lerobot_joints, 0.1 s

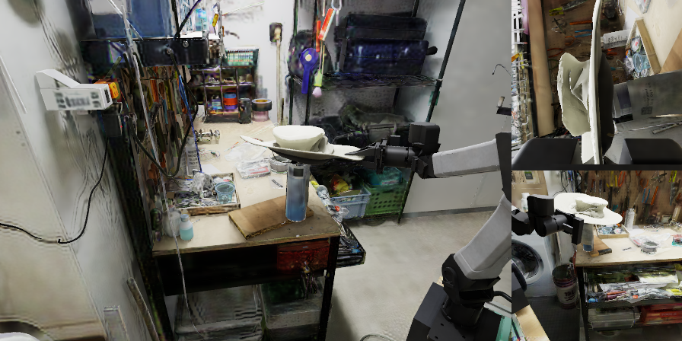R joints -41 76 43 24 -60 93, 346 -79 263, 94 32 -8, -13 15 -98, 7. Camera 13 612 591, 64 -63 -45, -71 -70 -2
{"j1.pos": -41.3, "j2.pos": 75.6, "j3.pos": 42.8, "j4.pos": 23.7, "j5.pos": -59.8, "j6.pos": 92.8, "grip.pos": 10}

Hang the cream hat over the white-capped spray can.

{"j1.pos": -41.3, "j2.pos": 76.4, "j3.pos": 41.6, "j4.pos": 26.6, "j5.pos": -59.7, "j6.pos": 91.5, "grip.pos": 0}
